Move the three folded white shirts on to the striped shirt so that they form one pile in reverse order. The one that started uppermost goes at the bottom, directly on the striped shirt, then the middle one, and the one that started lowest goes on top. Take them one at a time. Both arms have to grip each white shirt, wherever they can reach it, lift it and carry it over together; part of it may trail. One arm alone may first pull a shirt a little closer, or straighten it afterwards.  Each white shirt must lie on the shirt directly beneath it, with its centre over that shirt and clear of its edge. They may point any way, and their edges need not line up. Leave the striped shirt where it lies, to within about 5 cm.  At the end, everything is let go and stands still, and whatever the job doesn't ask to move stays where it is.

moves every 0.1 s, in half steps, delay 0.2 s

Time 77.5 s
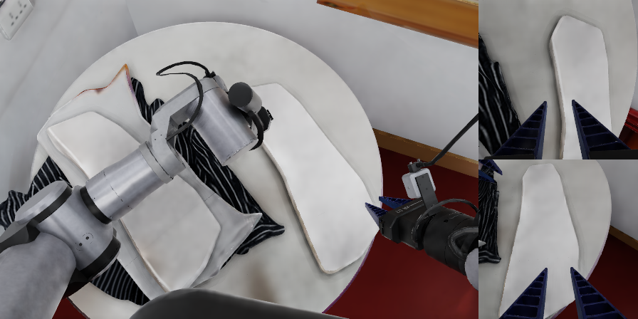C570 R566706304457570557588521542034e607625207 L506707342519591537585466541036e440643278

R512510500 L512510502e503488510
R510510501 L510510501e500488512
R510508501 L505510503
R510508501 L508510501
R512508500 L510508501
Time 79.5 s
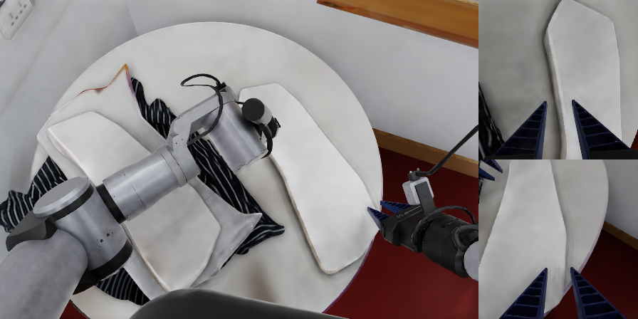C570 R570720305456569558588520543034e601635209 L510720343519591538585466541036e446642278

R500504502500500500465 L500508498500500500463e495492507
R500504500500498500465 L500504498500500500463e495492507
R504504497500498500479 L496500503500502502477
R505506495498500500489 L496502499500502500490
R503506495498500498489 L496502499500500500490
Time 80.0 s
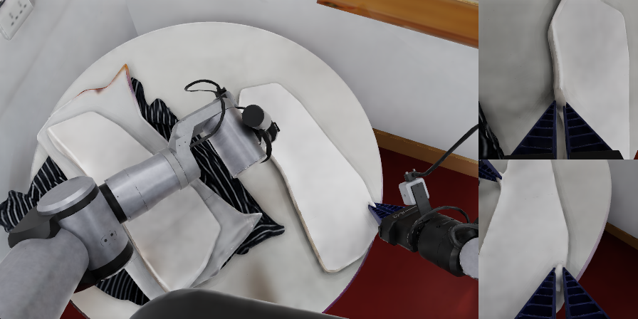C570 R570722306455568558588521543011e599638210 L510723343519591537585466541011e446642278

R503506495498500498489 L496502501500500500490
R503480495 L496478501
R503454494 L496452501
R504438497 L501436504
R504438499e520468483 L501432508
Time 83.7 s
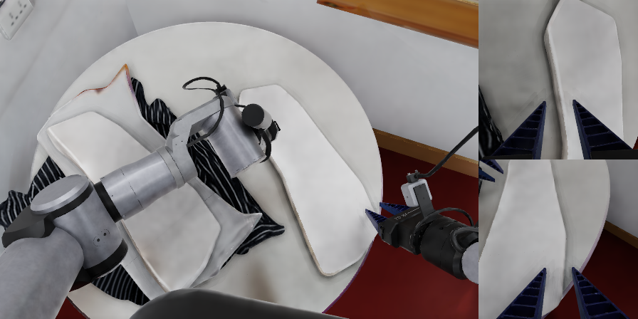C570 R570720305456569558588521542038e600636208 L510720342519591538585465540039e444641279

R498510500 L498508502
R498508500500502500462 L500506500500500500461
R498504500500502500462 L502502500500500498461
R496502499500500500476 L500500500500500500475
R496502499500500500490 L500500500500500500491
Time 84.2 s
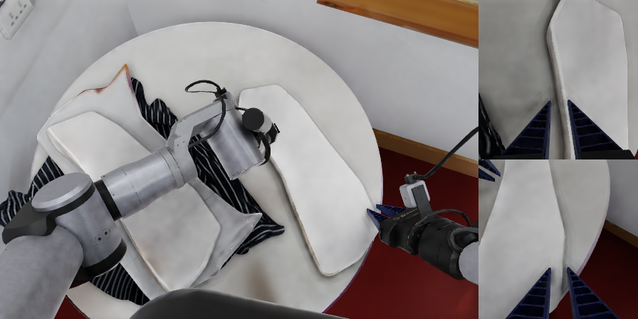C570 R570722305457569558589521541025e599638208 L510722342519591538585466540025e445641279

R496502499500500500490 L500500500500500500491
R498502498500500500490 L500500500500500500491
L502500500
L502500500
L500500500
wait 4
R498476498 L500474500
R498450498 L500450500
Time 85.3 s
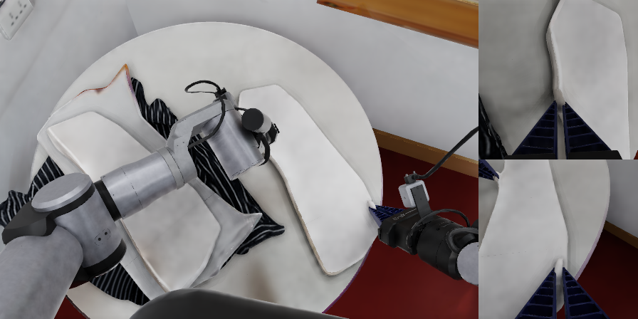C570 R570722305457569558589520541011e599638208 L510723342519590538585465540010e445641279

R503434504 L505434503
R503434504 L503432506
R503460504 L503458506
R501484504 L503482506
hold
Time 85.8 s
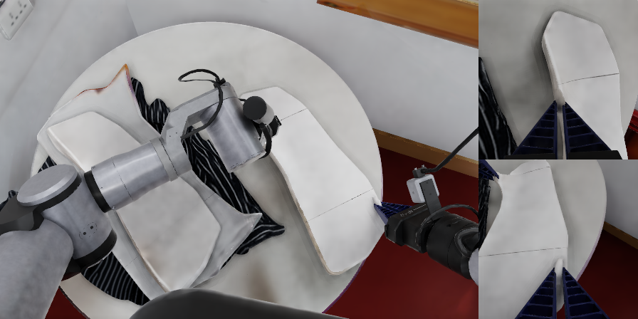C570 R569711304457569558589521541011e604631206 L510711342519591537585466540009e441638281

L500496502
R502498502 L500496502
R502498502 L500496502
hold
hold
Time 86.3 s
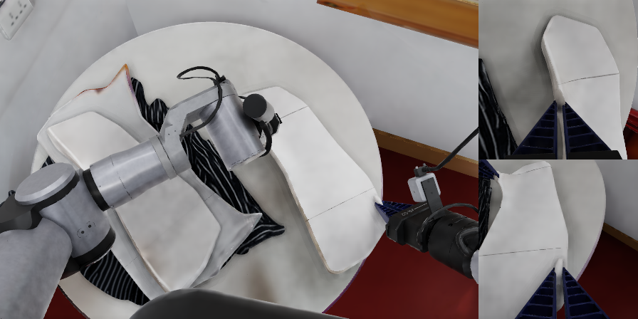C570 R569710304457569558589521541011e605629206 L510710342519591538585466540009e441638282

hold
R502452502 L500452500
R502404502 L500406500
R501380508 L501380508
R496384503 L498384502
R476392505502496500490 L474392504
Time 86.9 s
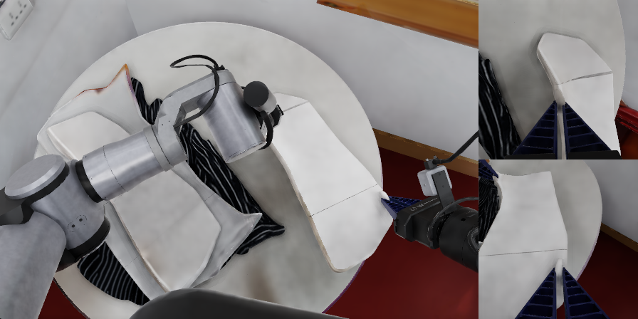C570 R570698304457569558589521541011e608622205 L510698342519591537585466540009e438634284

R457398510 L454398504502498500491
R440432516502494500490e503490520 L434436507502496500491e452490503
R438466517502494498490e496518527 L432468505500496500491e449502495
R431482514502494500490 L423492500498494500491
R457486510 L452494501
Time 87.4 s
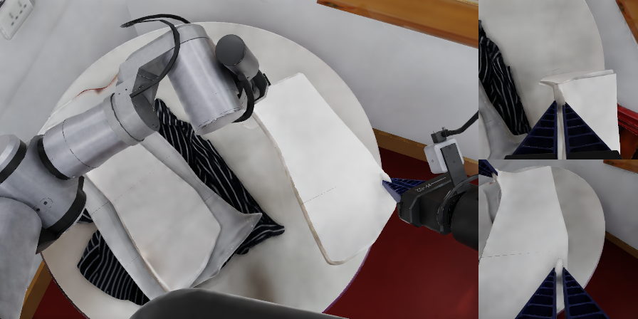C570 R561676306456570557588521543011e612611207 L500675343519590539584465541009e430627288

R455494510502496502490 L450502501500496502491
R443504512500496500490 L438504503
R428500516 L422508503498496502491
R453498511500496500490 L450506501
R455498510500494502490 L450506501500496500491e456490488
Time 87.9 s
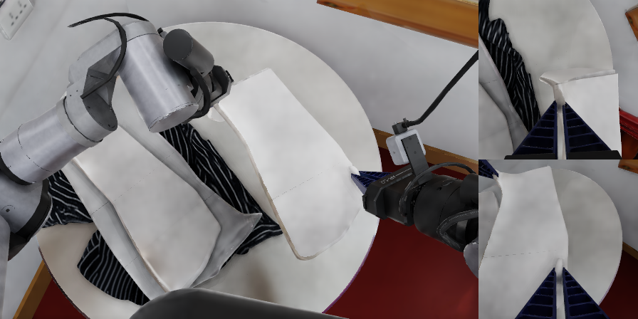C570 R547675309454569556586521546011e609617214 L485674343518590539583465544009e418628286

R443502512 L438504503e445488483
R427502514502496500490 L422508503500496502491
R453500511 L450506501
R453498511500496500490 L450506501498496500491
R443502512500496500490 L438504503500496500491
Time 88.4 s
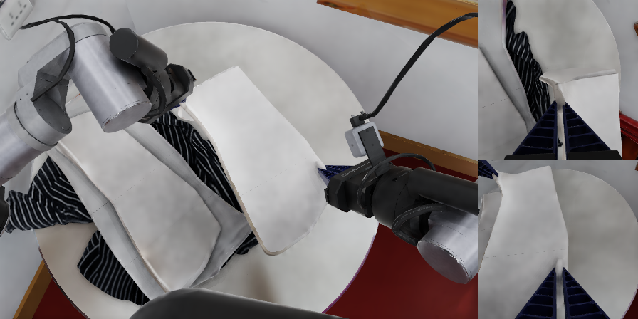C570 R533675311452569554585521549011e605624223 L470675344516590540581465546009e406626281

R428500516502494502490 L422506503500494502491
R455502508 L452506501
R453500511500496500490 L450506501498496500491
R441502512500496500490 L438504503500496498491
R428500516500494502490 L422506503500494500491
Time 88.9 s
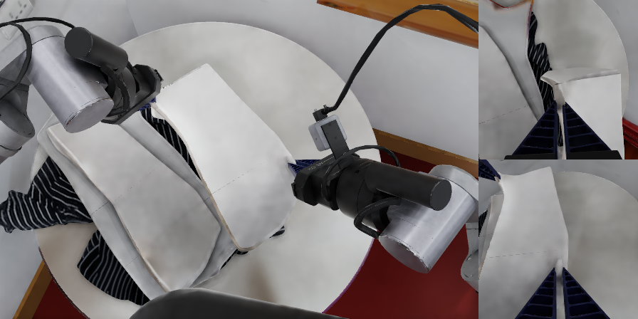C570 R520676314450569553583521552011e598630232 L456676345515590540580465549009e397625276

R455502508 L450506501
R453500511500496500490e465522525 L450504501500496500491
R441502512e454524533 L438504503
R426500516502496502490 L422506503498494502491e472496470
R453500511 L450506501e485504482
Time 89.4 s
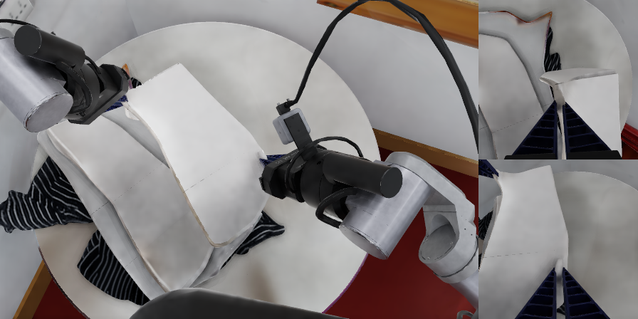C570 R506677317449570550581521554011e589635240 L442676345514590541578464551009e389622270

R453500511500496502490 L449508499498496500491
R439502512500496500490 L436506501500496498491
R428500516500494500490 L421508501498494500491
R453498511 L448506501
R453500511 L450506501500494500491
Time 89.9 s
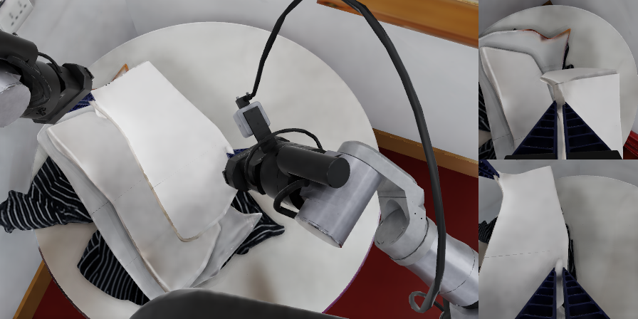C570 R492678319447569549580521557011e579638248 L426677346513590541577465554009e383621264

R439504512502496500490 L436506503
R425500514502494502490 L421508501498494500491
R453498511 L450504501
R452502505500496500490 L449508493498494500491
R441508500500494500490 L438510488
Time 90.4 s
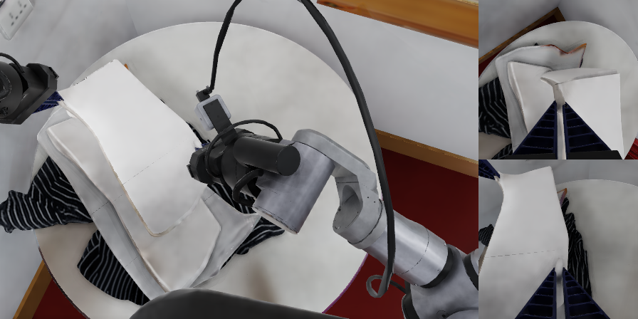C570 R478678322445569547578521560011e567639255 L411678347511590541575465556009e378618259

R429506498500494502490 L425514484498494500491e485504468
R475512477 L471518466500494500491e486512459
R516518453 L513524446
R536526442 L538524440
R535526447 L537528444
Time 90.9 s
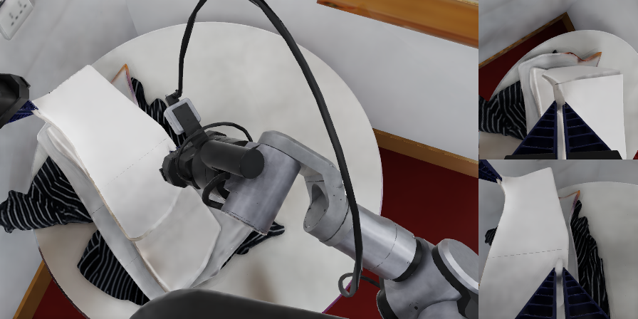C570 R468680320443569546576521562011e561640256 L401681341509590542572465560009e375618252

R537532448 L539534448
R534532455 L536534453
R529538460 L530544457
R527546464 L529556462
R520540471 L522548469
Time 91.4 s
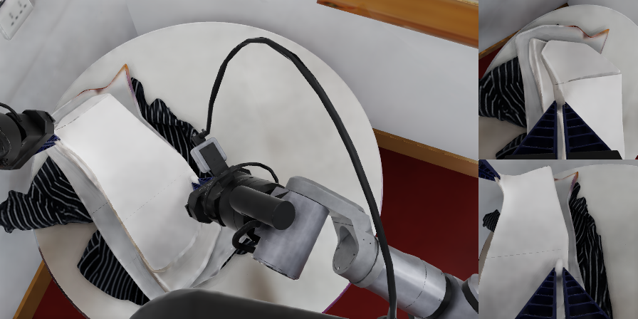C570 R477687308444569546576521562011e571645246 L410687330509590542573465559009e373621243

R515536478 L517546475
R510534484 L512546482
R510536484 L511548480e514534484
R505522491 L506532487e513526488
R503518494 L504528487
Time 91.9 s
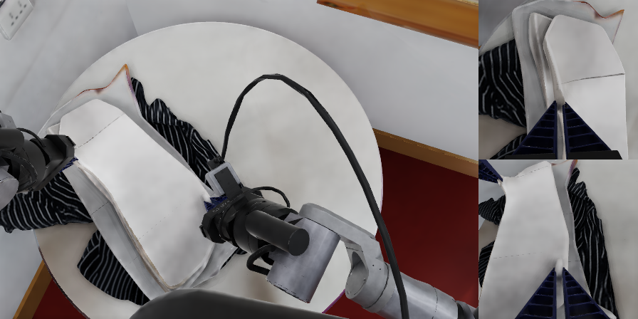C570 R482697302443569546576521562011e576648238 L415699324509590542573465559009e375628239

R503516494 L505526491
R505518491 L505526489
R503516494 L503520492
R503514494 L501518494
R503512495 L501518494
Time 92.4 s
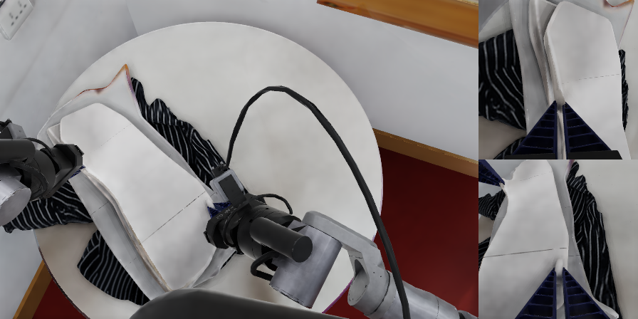C570 R483701300443569546576521562011e577649235 L417705322509590542573465559009e377632237

R501510496 L501516494
R503510495 L501516494
R501510496 L501516494
R501508496 L499512494
R500504498 L497506494
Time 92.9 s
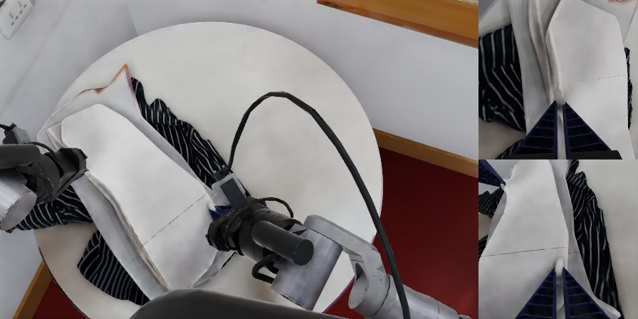C570 R484704299443569546576521562010e578650233 L417708321509590542573465559009e378634236

L497504496
L497504496
L497504496
L497504496
L500504498
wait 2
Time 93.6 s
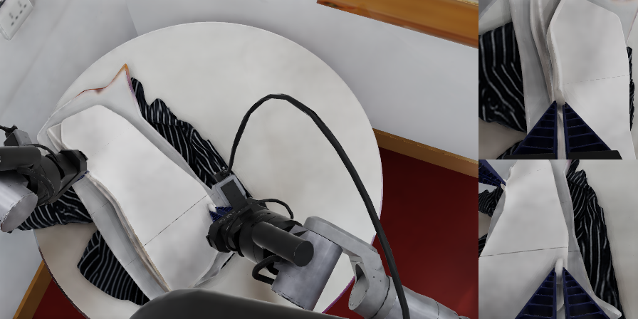C570 R484704299443569546575521562010e578650233 L417709321509590542573465559009e378634236

hold
hold
R500500500500498500516 L500500500500500500517
R500500500500498500516 L500500500500500500517
R500500502500500500513 L500500500500500500514
hold
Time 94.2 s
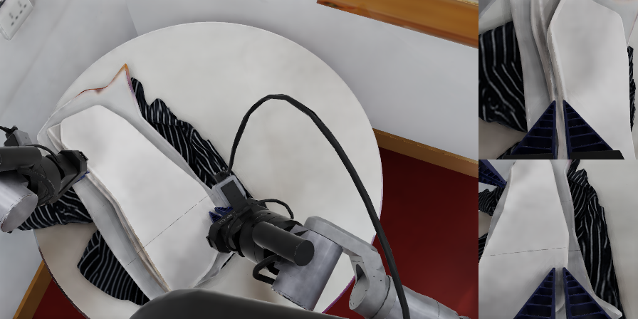C570 R484705298443569545575521563018e578650233 L417709320509590542573465559018e378634236

hold
hold
hold
R500462500 L498462500
R502426500 L498426500
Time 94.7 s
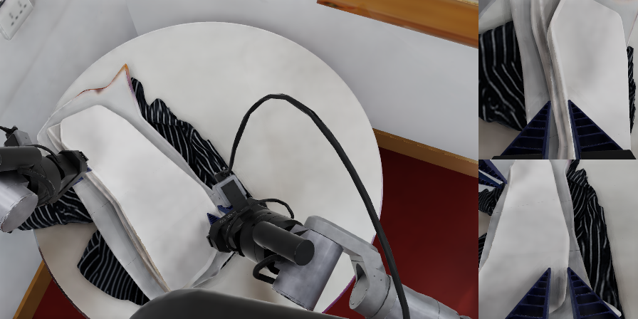C570 R484705299443569545575521562025e578649233 L417709320509591542573465559026e378634236

R519410503 L491410507
R536416501 L486418504
R553424501 L478426505
R557428502 L475432506e488472498
R563434501 L473434506e490476497
